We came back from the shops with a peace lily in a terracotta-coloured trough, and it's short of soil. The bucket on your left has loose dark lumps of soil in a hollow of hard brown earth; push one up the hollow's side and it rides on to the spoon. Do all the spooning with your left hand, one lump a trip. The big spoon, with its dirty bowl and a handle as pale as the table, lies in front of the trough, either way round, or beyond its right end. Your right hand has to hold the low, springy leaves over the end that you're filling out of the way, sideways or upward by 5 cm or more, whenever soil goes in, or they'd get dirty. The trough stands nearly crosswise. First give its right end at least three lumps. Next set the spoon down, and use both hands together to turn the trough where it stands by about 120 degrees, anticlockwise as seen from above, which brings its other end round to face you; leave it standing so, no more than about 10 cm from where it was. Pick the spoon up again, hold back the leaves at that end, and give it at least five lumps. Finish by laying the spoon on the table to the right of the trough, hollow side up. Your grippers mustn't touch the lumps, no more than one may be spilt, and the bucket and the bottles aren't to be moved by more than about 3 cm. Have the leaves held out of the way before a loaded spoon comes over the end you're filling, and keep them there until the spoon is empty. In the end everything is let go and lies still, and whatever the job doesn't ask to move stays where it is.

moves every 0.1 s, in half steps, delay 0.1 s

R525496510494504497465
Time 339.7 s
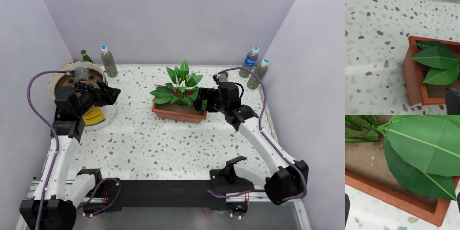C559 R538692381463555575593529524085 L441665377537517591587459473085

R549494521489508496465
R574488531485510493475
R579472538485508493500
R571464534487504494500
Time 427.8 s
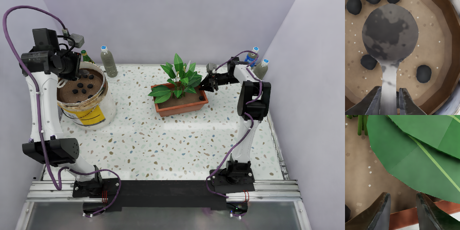C559 R537709417406533507502485599020 L407656388499574568597517483012

R500504498 L493536507485514493490
L501532506487516494490
L503524509491514492490
R500504500 L504522511493512493490
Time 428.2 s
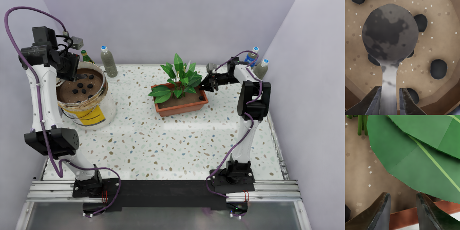C559 R537709417406533507502485599020 L403662389499580560596517479012

L507520509495512491490
L507516507497512491490
L507518507497512491490
L507520507495510491490
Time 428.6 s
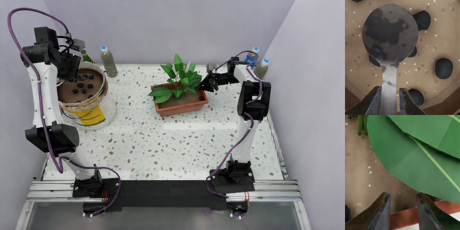C559 R537709417406533507502485599020 L402665389499582557596517476012

R500504498 L509524508495510491490
L511522508495508491490
R500504498 L511518506497508491490
R500504498 L511514504498506489490
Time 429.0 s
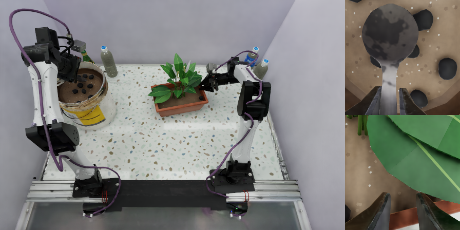C559 R537709417406533507502485599020 L401666390500583555595518474012

R500504498 L511514504498506489490
R500504498 L511514504498506489490
L511514504498506489490
L511512504500506490490
R500504498 L510510502499504492490
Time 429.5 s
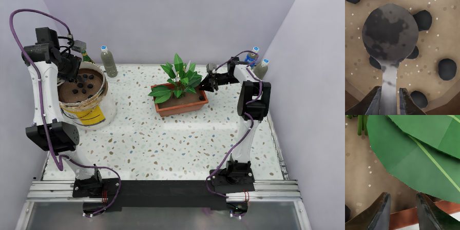C559 R537709417406533507502485599020 L402667390501584555595517472012

L508508501499502494490
L506502503
hold
R500504498
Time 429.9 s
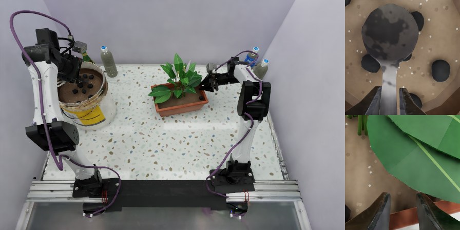C559 R537709417406533507502485599020 L403668390505584554595513471012

R500504498
R500504498
L499506508500500500490
L498514512498500500490
L498514512
L498516514496500499490
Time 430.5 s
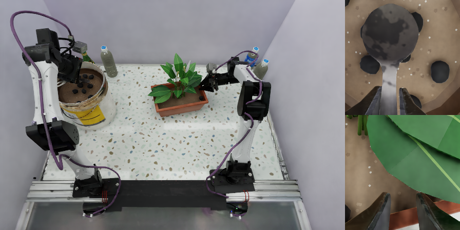C559 R537709417406533507502485599020 L403669391505584553595513471012

R500504498 L498514514
L500512514498500500490
L500508514
L500506514500500500490
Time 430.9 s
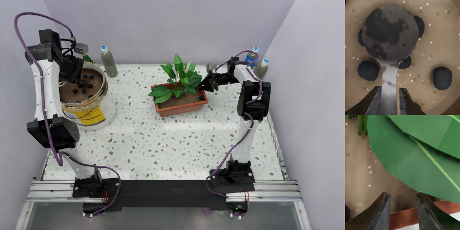C559 R537709417406533507502485599020 L402672392506586551595511470012

L500504514
R500504498 L500504512
L500498510
R500504498 L501498506
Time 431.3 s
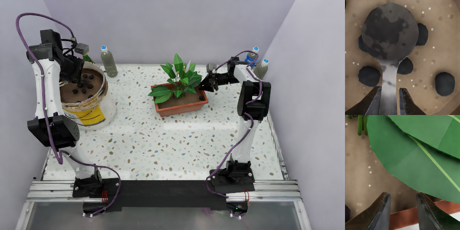C559 R537709417406533507502485599020 L402673393506586550595511470012

R500504498 L501498506
R500504498 L503498507
L503498505
R500504498 L501498504
R500504498 L502498502
hold
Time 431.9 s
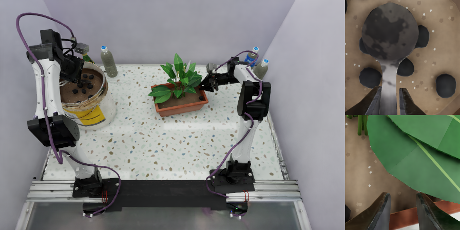C559 R537709417406533507502485599020 L402673394506586550595511470012

R500504500
hold
R500504498 L503496509500502500490
L506496515
L508496522502504500490
L511496518
L514496515502504500490
L513496516
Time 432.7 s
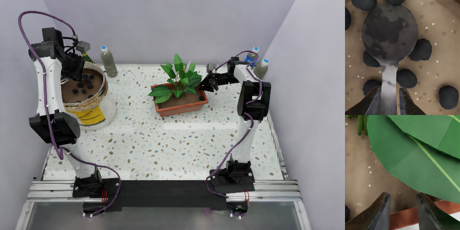C559 R537709417406533507502485599020 L403674397507586551594511469012

L508496512500504500490
R500504498 L506494511
R500504498 L505494509502502500490
R500504498 L508492503
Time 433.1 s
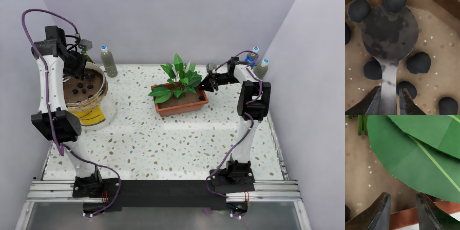C559 R537709417406533507502485599020 L404674400507585552594512468012

L510492504
L511490506502504500490
L511490508
L508492503
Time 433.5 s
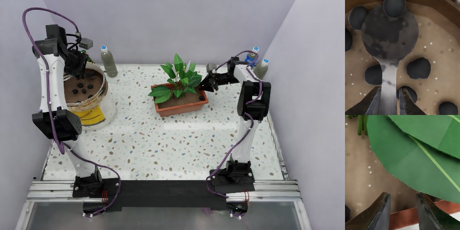C559 R537709417406533507502485599020 L404673402508585553594512467012

R500504498 L504494499
L505494497
R500504498 L505496497
R500504498 L505494497
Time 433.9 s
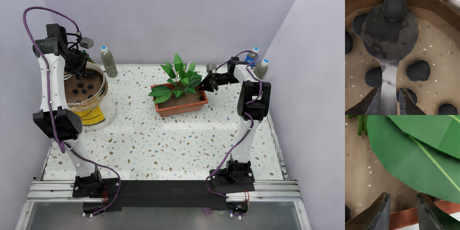C559 R537709417406533507502485599020 L405673402508585553593512467012

R500504498 L505494497
L505496497
R500504498 L503496496
L501498496
R500504498 L501498496
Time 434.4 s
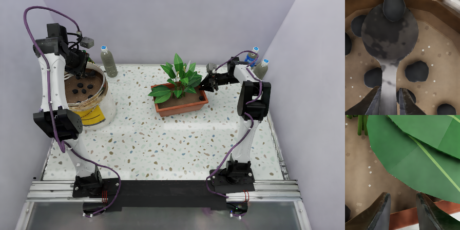C559 R537709417406533507502485599020 L405673402508585553593512466012

L501498496
R500504498 L501496496
R500504500
R500504498
hold
R500504498
R500504498
hold
R500504498
R500504498
R500504498 L500494500504500501490
L500490500
L500486498506500501490
L500482498508500501490
R500504498 L502476500510500502490
L502472500512500502490
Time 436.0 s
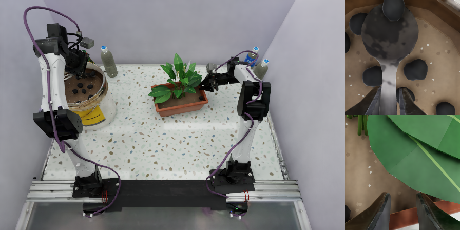C559 R537709417406533507502485599020 L405673402508585552593512466012

R500504498 L504468503512502502490
L505464505514502502490
L503468505516502501490
R500504498 L502472502517500497490
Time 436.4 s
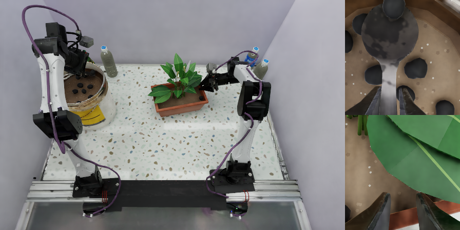C559 R537709417406533507502485599020 L405671402508584554593513466012

R500504498 L498476498522498492490
R500504498 L497482495526498488490
L492488497531498483490
L485488504538494480490
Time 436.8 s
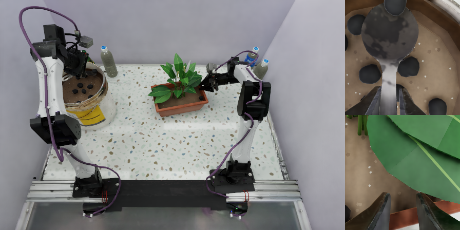C559 R537709417406533507502485599020 L407669400511580559593512466012

L486494512543494477490
L491500517545496475490
L494502521544498477490
L496500526542498479490
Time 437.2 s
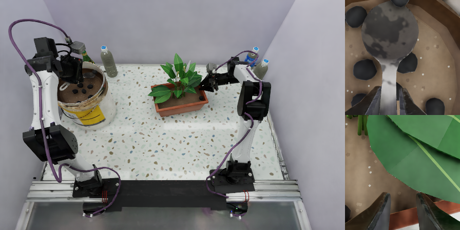C559 R537709417406533507502485599020 L405672396517570569595506471012

L495494528541498483490
R500504498 L498488526533500487490
L496490522530500489490
R500504498 L497490520531500487490
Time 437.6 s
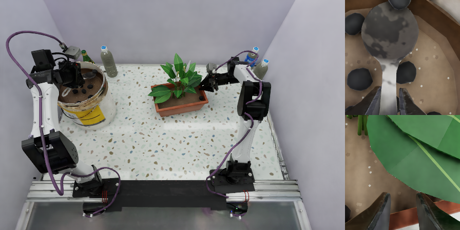C559 R537709417406533507502485599020 L405674397521560577596501473012

R500504498 L496502513531498485490
L496498511526498488490
L496488513521500494490
L495480515519500497490
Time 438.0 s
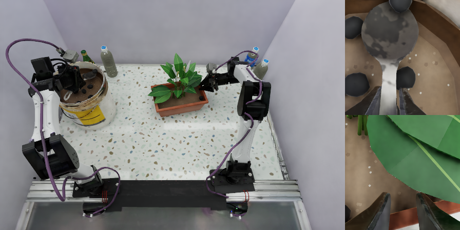C559 R537709417406533507502485599020 L405676397523552582597497474012

R500504498 L496484513514500498490
R500504498 L494490509510500500490
L495494505508500499490
L495496503506500499490
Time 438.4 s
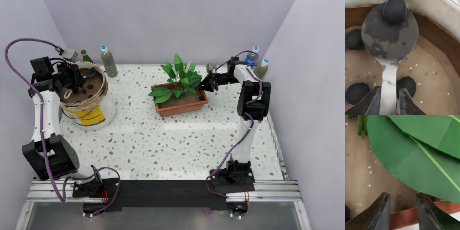C559 R537709417406533507502485599020 L405674398524548584596498474012

L496498501
L498496502
R500504498
hold
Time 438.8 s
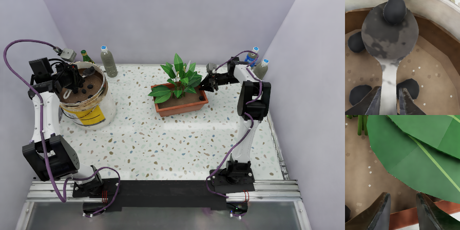C559 R537709417406533507502485599020 L404674399524546586596498474012

R500504498
R500504498
R500504498 L499490496504500501490
R500504498 L499478492508500499490
R500504498 L498466487513500496490
L498458487517500497490
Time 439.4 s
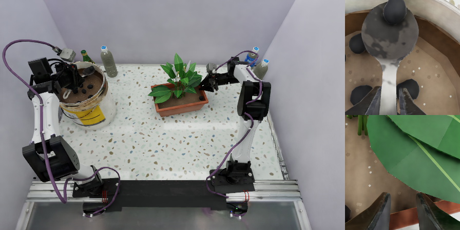C559 R537709417406533507502485599020 L404672398524544586596499474012

L500446486521500495490
L503440484521500494490
L527452472519502493490
L551468462517504493490
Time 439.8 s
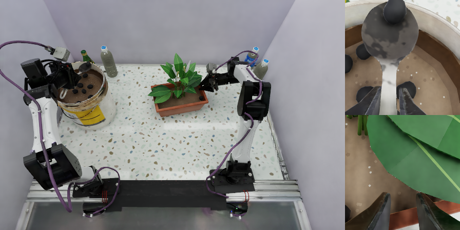C559 R537709417406533507502485599020 L404664395524535591597499474012

R500504500 L562486458511506494490
R500504498 L570496457509506495490
R500504498 L573500462509506497490
L574512460507504497490
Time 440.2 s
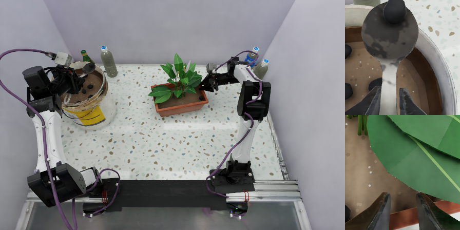C559 R537709417406533507502485599020 L413660387528527592596499471012

L547512476
L543510477502496498490
L544510479502494498490
L558522471500496498490
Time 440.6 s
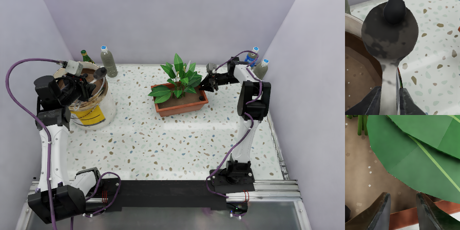C559 R537709417406533507502485599020 L424661380533523592594499466012

R500504498 L542516479
R500504498 L540514480502494500490
L541518485502492500490
R500504498 L556532479500492500490
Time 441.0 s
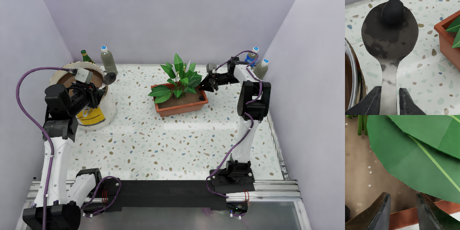C559 R537709417406533507502485599020 L435662374537520591593499462012

R500504498 L541524485498494500490
R500504498 L534516492500490500490
L533518496502488500490
R500504498 L554530491500490502490
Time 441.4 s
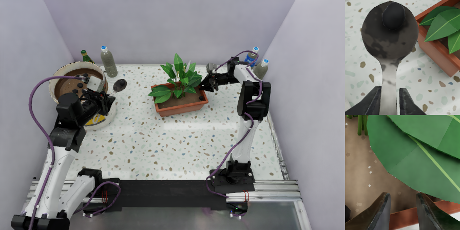C559 R537709417406533507502485599020 L445664369541519589591499458012

L569534485500496502490
R500504498 L562528494502492502490
L555526501502488500490
R500504498 L556530505502488500490
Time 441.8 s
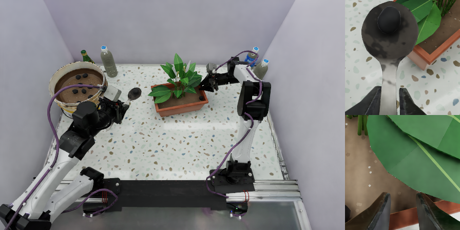C559 R537709417406533507502485599020 L460670362549521585587500450012

R500504498 L559532508502490500490
R500504498 L563534509502490502490
R500504498 L566532507502492502490
L568528508502492500490
